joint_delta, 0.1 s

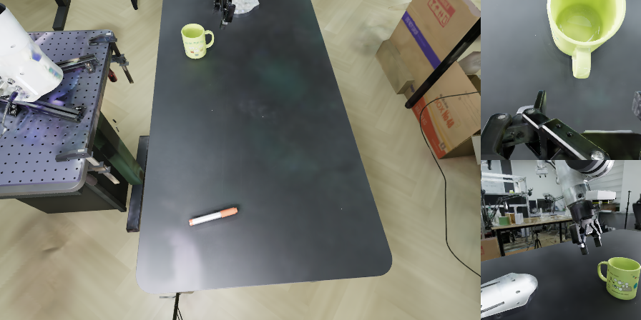R joints 15 51 10 -79 -6 110 11, 584 251 110, -34 -9 -94, -25 97 0, 88. Camera 589 -683 768, 5 46 -89, 100 -7 2

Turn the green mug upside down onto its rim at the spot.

R500499500488501512505483
